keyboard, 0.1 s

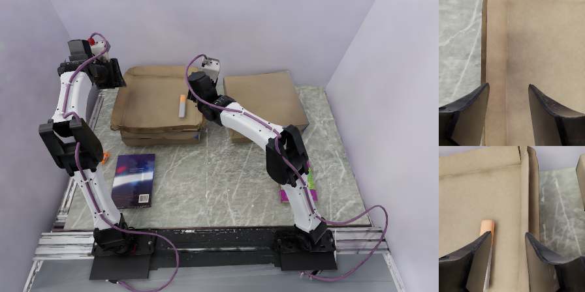R -66 649 643, -15 34 93, 96 27 6, 39. L -383 658 674, 11 68 72, 98 -18 1, 46. Camera 858, 2 86 52, 100 -2 0

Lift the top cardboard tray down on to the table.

R> r1 z41 L> z40
